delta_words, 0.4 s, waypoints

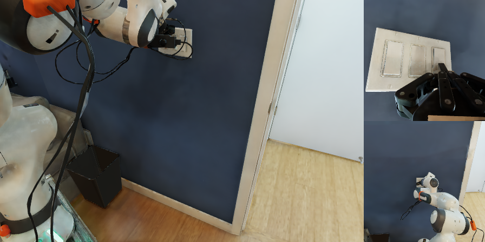R -83 219 960, 11 57 81, -99 1 13, 0. Camera 636, -1 55 83, 100 1 0

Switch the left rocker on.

R up 10 near 35 tipleft 1 open 44
